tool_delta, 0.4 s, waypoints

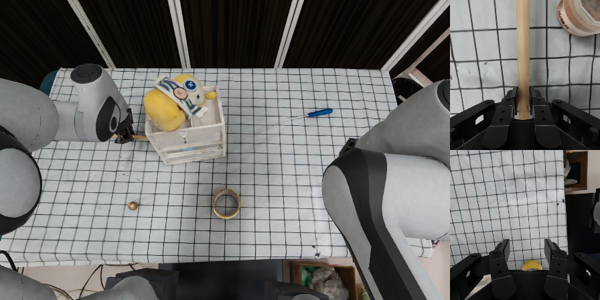R 259 559 147, 0 100 0, -10 0 -99, 47. L -322 816 378, -3 100 -1, 6 2 100, 14. Camera 870, 1 93 37, 100 -1 0

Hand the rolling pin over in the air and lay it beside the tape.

R476495511499498498501 L502449472498498541486
